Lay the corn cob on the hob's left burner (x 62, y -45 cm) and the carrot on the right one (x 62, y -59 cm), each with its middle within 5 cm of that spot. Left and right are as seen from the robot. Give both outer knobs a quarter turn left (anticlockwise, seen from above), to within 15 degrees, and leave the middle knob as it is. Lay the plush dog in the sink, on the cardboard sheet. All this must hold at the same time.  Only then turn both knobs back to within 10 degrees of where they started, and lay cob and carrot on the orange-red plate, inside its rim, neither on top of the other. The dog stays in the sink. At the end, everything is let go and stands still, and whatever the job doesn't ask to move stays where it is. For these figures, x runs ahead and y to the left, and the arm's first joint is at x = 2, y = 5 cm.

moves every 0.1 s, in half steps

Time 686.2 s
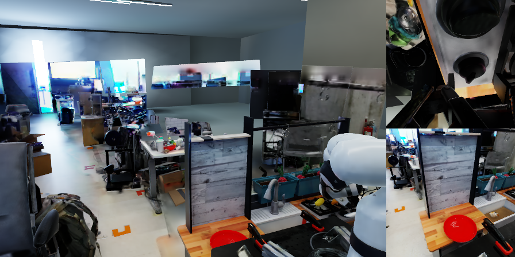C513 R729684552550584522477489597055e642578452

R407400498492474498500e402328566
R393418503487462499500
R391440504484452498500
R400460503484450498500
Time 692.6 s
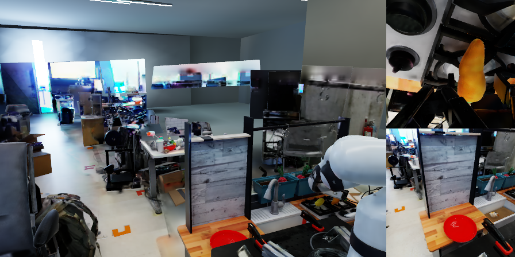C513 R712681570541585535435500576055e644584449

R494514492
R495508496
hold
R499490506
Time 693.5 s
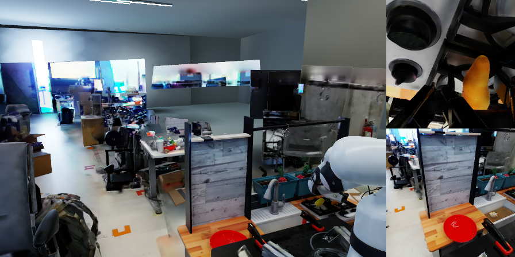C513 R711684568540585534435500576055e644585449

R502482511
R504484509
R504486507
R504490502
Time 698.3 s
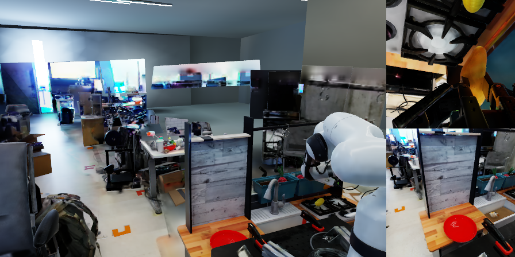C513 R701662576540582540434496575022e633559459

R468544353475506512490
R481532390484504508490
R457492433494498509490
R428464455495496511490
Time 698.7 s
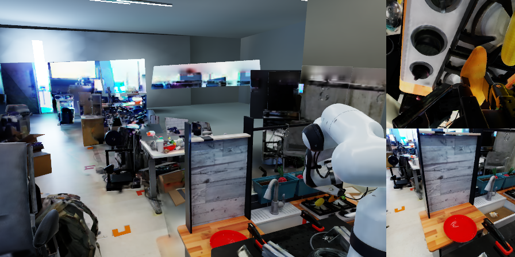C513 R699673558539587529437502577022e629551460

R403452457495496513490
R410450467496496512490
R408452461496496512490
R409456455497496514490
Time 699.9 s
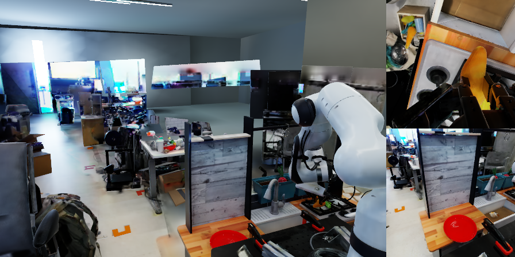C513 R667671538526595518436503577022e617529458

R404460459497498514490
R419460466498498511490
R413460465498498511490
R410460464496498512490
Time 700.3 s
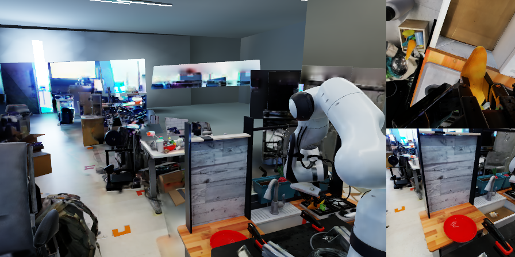C513 R657670532522596515435503576022e613524456

R401462461496500515490
R415462468497500514490
R413460467500500510490
R410460464500500507490
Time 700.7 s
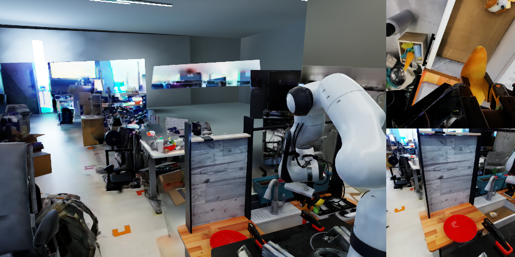C513 R646670527518598513434502575022e610520454

R401462461502502506490
R413462472503502505490
R413462472505500504490
R415462475507500503490
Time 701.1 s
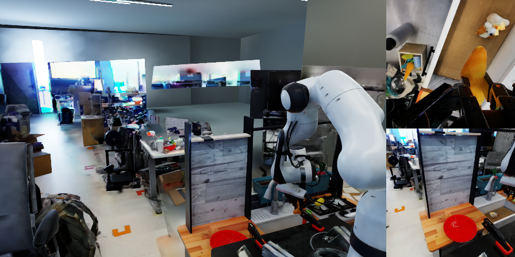C513 R633670521517598511434503575022e603517452

R410462471508500502490
R425462478508500502490
R420462479508500502490
R419462480508500502490
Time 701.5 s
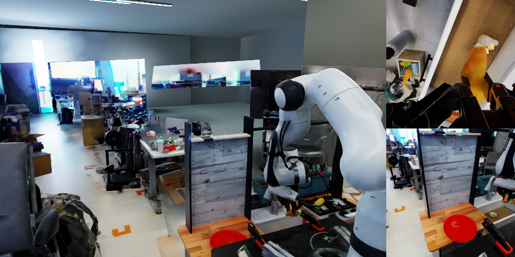C513 R622670516516598511433503574022e596515449

R411462479508500502490
R426462483508500502490
R420464482508500502490
R419464480507500503490
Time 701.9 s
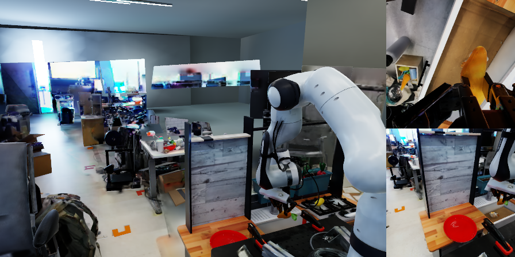C513 R611670512517598511433503574022e589514446

R411466479507500503490
R424466484507502503490
R420466482507502503490
R417468481507500503490
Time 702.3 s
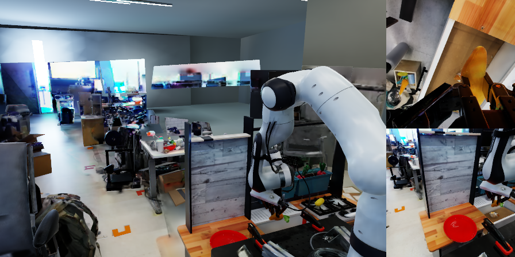C513 R599670508517598512433503574022e582513442

R409470477507500503490
R423470482507500503490
R420470479509500499490
R418472479511500498490
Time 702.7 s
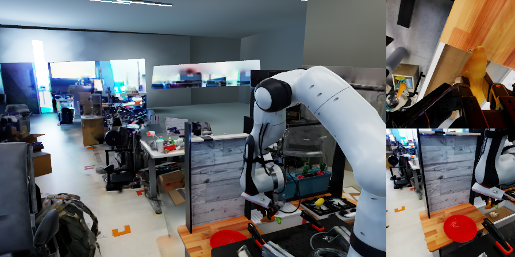C513 R588670504518598513432503573022e574513437

R408476475514500495490
R420480479512500497490
R420486479513500494490
R420492479514500493490
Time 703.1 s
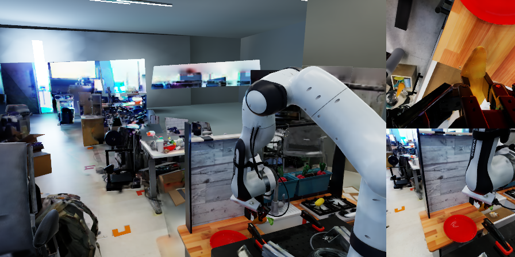C513 R577669499521596517432502573022e564514429

R413494479516500492490
R426494483513500494490
R421498483513500491490
R418500483513500491490
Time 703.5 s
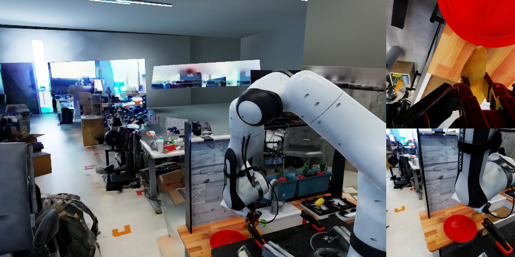C513 R566670494526594523431501573022e553517418

R408500482513500491490
R419500487512500492490
R415506485512498492490
R414510484512500492490
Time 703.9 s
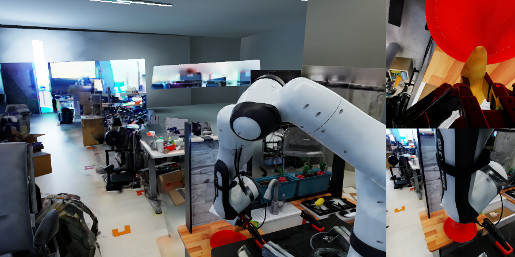C513 R556671490530591528431501572022e545523406

R406512482513500491490
R419510487512500492490
R421526486508500494490
R429540488
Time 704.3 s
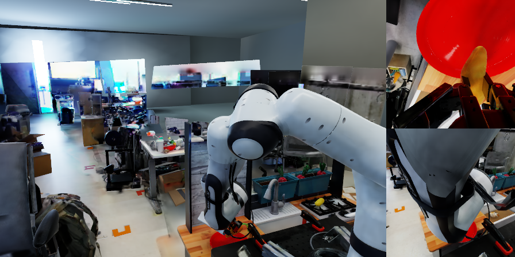C513 R546674486535588532430501572022e540530396

R436546491
R447536497
R453538495
R458536492
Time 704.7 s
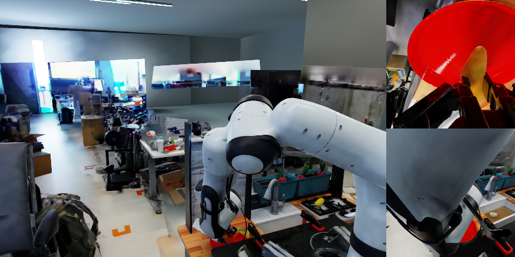C513 R541680486536587534430501572022e537537393

R460534491
R462532490
R464524490497500507490
R468520493497500507490
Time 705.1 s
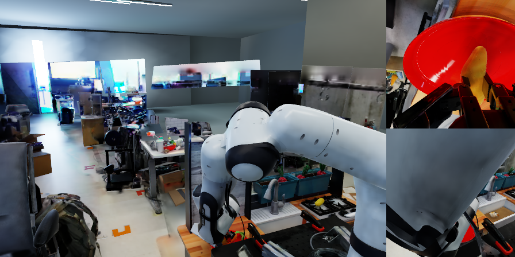C513 R540684485536587534430501572022e537541393

R471518493497502507490
R472520495497502507490
R472522495497502507490
R473520496497502507490
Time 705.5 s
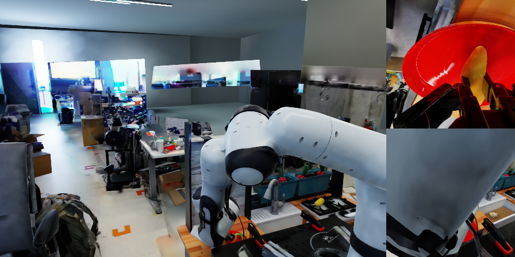C513 R540686485537586534430501572022e536543393

R472516497497502507490
R472510497496502508490
R472506497496502508490
R472502495496502508490
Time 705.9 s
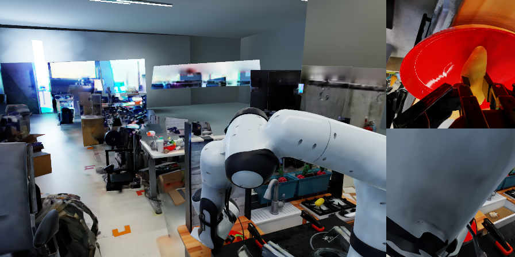C513 R540688485537586535430501572022e536545393

R472502495496502508490
R472502495496502508490
R477500494496500505490
R484500494
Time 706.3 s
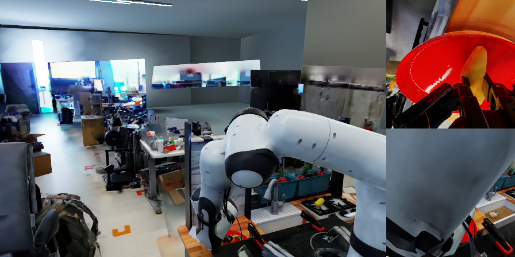C513 R537688485535587534431499572022e536545393

R491498494
R497498495
R499498496
R501498494
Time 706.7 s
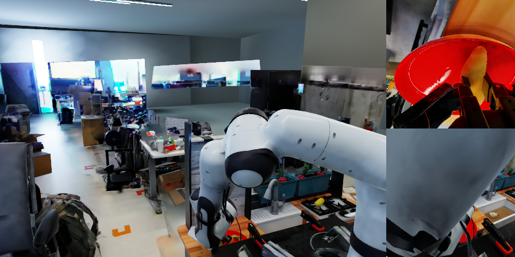C513 R536688485534588534430500572022e536545394

R501496494
R502496496
R502496496
R502498496
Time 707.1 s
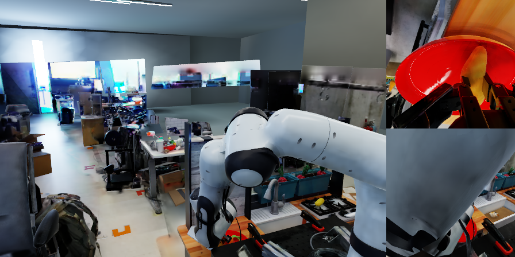C513 R536688484534588533430500572022e536544394

R503498498
R503498498
R504498499
R504498499
R503498501500500500533
R503498501500500500533
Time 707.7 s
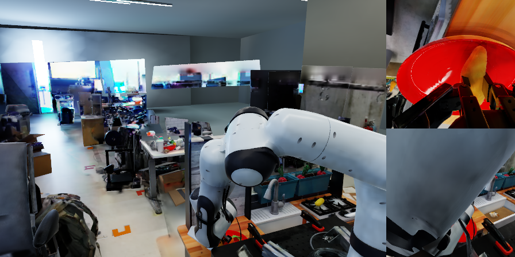C513 R536688484535588533431500572026e537544394

R501498502500500500533
R501498502500500500524
R498498501501500502515
R498498501501500502506
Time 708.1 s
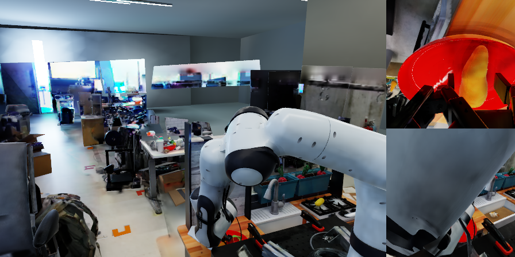C513 R536688484535588533431501572055e537543394

hold
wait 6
R486460490
R477418477
R503408486497500502500
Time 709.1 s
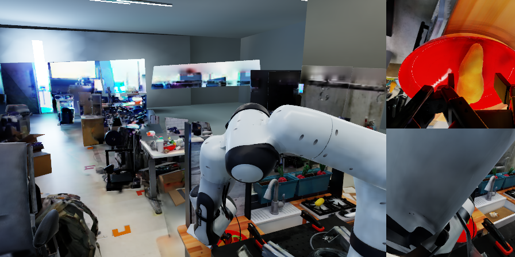C513 R534684484533588533431499572055e537540394

R537410497493500504500
R569426509491500504500
R590446526490500507500
R594462535490500510500
